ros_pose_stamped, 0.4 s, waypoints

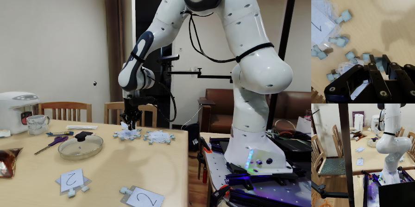R 513 -169 91, 1 0 -100, 60 80 1, 20. Camera 257 609 417, 16 -96 -23, -99 -16 1
pose: {position: {x: 0.5131, y: -0.1686, z: 0.0907}, orientation: {x: 0.314, y: 0.949, z: 0.003, w: 0.002}}
gripper: {position: 0.0203}

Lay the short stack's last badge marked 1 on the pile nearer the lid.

pose: {position: {x: 0.5242, y: -0.1870, z: 0.0547}, orientation: {x: 0.349, y: 0.937, z: -0.003, w: 0.000}}
gripper: {position: 0.0000}
